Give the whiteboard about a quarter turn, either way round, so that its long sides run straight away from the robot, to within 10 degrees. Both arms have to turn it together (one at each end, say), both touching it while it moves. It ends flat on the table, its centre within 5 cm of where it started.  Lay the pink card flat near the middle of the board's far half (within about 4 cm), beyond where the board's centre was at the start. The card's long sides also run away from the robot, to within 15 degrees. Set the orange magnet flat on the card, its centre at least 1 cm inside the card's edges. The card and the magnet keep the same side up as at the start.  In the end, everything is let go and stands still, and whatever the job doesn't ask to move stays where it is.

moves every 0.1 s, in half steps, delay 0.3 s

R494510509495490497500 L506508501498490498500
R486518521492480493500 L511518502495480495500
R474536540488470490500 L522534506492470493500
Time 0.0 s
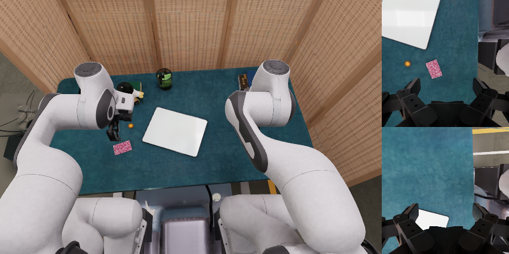C563 R559696355501600498498498400085e558611238 L434698352500600496502496400085e433611237

R465550558485464489500 L532548507490464492500
R471548557488470490500 L528544508492472493500
R471556565488470490500 L531554510493472495500
R470558572487468488500 L533560509492468493500
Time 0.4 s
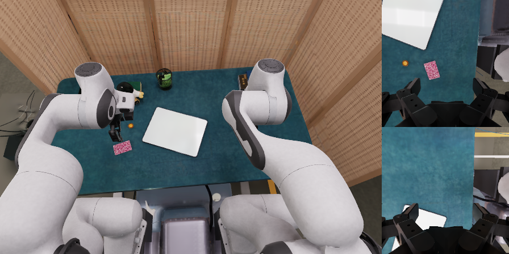C563 R557698357503600496506496400085e558609242 L435700352503600494510494401085e433610238

R472552569488470490500 L532560507494470493500
R466556573485466489500 L534564507492468493500
R463560577485464489500 L536568507492466493500
R466556573487468488500 L534562507493468495500
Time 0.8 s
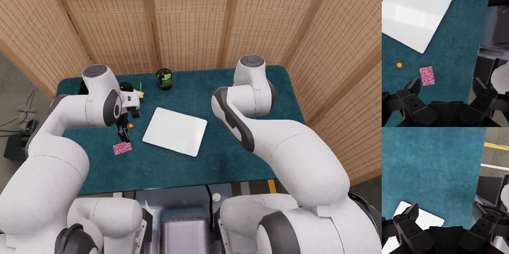C563 R552705364508599492520490403085e558605255 L440706353507599491524490403085e433607245

R465560575487466488500 L536566507492466493500
R463562577485464489500 L537568509492462493500
R466556571488466490500 L534562507492466493500
R463560575486464491500 L534564507492464493500
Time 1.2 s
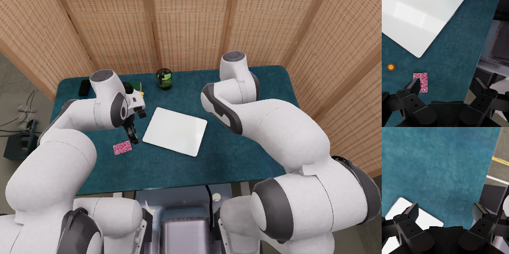C563 R546712372514598487534483408085e556603271 L445715354511599489537485408085e434605252

R461562578485462489500 L539566508492464493500
R466558573488466490500 L536560507492466493500
R463560575486464491500 L538564506491466494500
R461562576485462489500 L540568506491464494500
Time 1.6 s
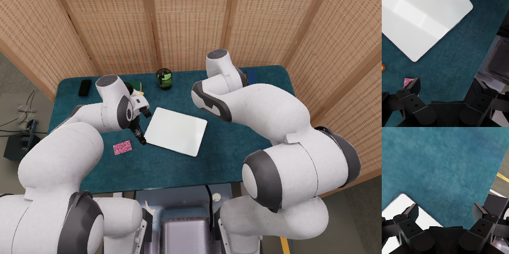C563 R541719381521596485548476416085e553604286 L450723356517598487552480417085e435604260

R466556571485466489500 L538564506492466493500
R464560569485466489500 L538568504492466493500
R462562571483464487500 L538572504491464494500
R467556564483468487500 L531566504492466493500
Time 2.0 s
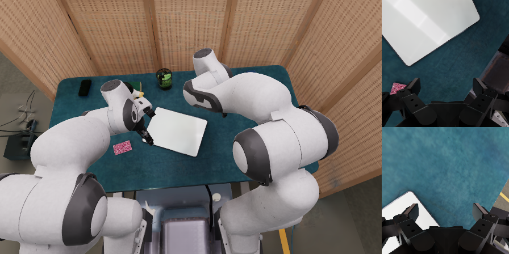C563 R536727390528595484560470426085e550608300 L455731357522597486564475427085e435603268

R467562564483466487500 L529570504491466494500
R467568564483466487500 L527574502491464494500
R472564559485468487500 L525566503491468496500
R475574554483468487500 L523572503491468496500
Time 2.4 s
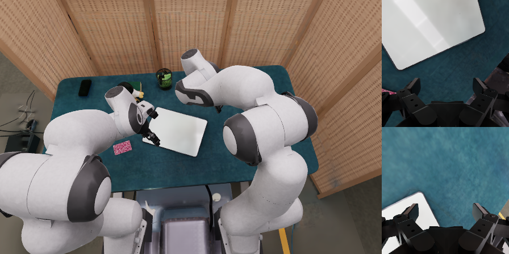C563 R530734398535592484570463439085e547614313 L460740358528595487574470440085e436603278

R477578548483468487500 L521572504493468495500
R480576543485470489500 L520566506493470495500
R487572533487474488500 L515560505493474495500
R493564526488476490500 L512550508495478497500
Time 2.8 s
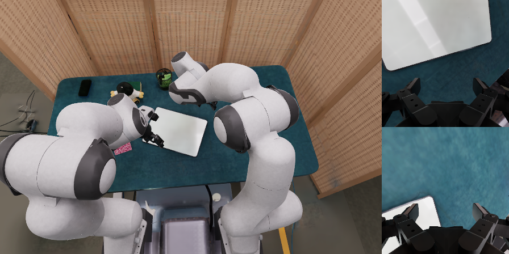C563 R526743406542590485577456453085e543622323 L463750358533594488582465454085e436605288

R496554521490478490500 L508540509497482497500
R499544516492482491500 L508534507497486497500
R499534515492484491500 L508528507499488496500
R501526512494488493500 L505522505500492498500
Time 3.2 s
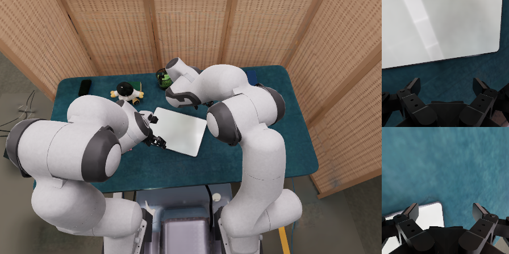C563 R523753409547587486580451466085e539629331 L464758358536592489586462467085e437607296

R502522512494486493500 L505518505500490498500
R504520509492484493500 L505518505500488498500
R504522509492482491500 L505518505499486496500
R504524509492482491500 L505518503497486497500
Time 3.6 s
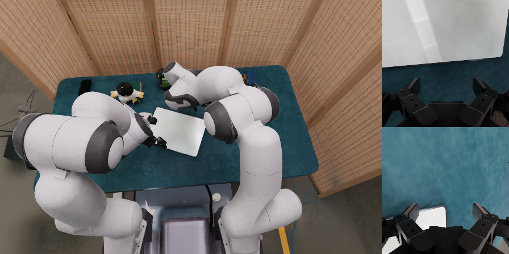C563 R523758410550586487581449472085e538633334 L464761358538592490588460473085e438608301

R504524507494484491500 L503518503498488498500
R504518507494488493500 L501514504500492498500
R504512507497492495500 L501510504
R506508507497494495500 L501506504
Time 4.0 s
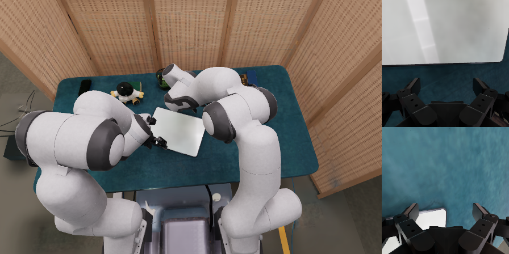C563 R523760411552585488582447479085e537635334 L465763358540591491589459480085e438609302

R506504509497496495500 L501506504
R506504507497496495500 L501504504
R503506505 L501504504
R503506503 L500504502
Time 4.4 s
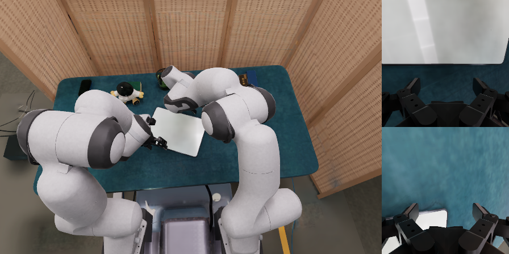C563 R523762411553584489582446482085e536636335 L465763358541591491589458483085e438609304

R500504502
hold
hold
hold
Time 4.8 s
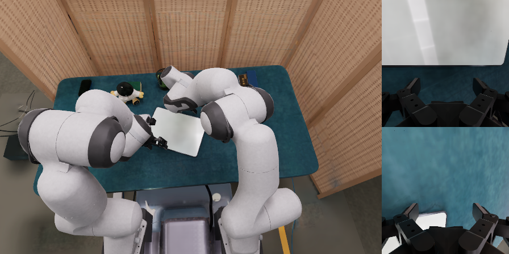C563 R523762411555583489581444484085e536637336 L465764359541591492589458483085e438610304

hold
hold
hold
hold
